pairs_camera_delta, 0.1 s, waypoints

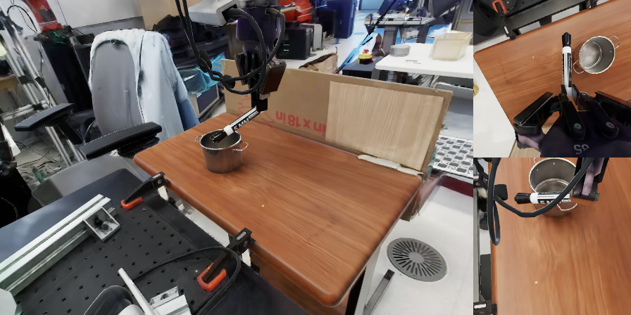R 43 -103 517, 5 86 50, -43 -44 79, 15. Camera 360, -11 -84 -53

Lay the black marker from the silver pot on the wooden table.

position x=+22 y=+35 z=+8 rotation rx=-3.4 ry=-4.5 rz=+7.7 grip=-15
